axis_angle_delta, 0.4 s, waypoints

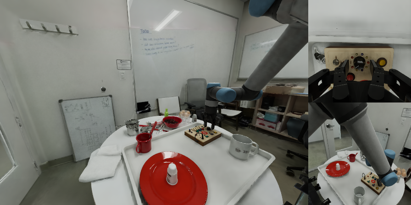R 609 -211 62, -1 0 -100, -100 -1 1, 42. Camera 225 436 416, 85 -46 -25, -48 -88 -3

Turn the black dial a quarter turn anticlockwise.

position: 0.0 0.0 0.2; rotation: 0.52 0.86 0.00 0.1; gripper: 0.1
